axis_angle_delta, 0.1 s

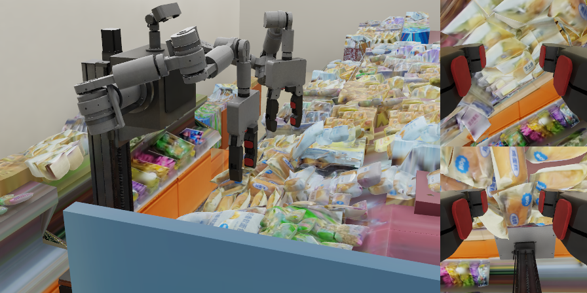R 334 8 143, -1 7 -100, -13 -99 -6, 106. L 381 434 191, 0 -2 -100, -68 -74 1, 106. Camera 853 -1681 880, -32 88 -34, 94 34 0

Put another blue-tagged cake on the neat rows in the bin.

right position: 0.0 0.1 -0.6; rotation: 0.88 -0.39 0.26 0.4; gripper: 10.6
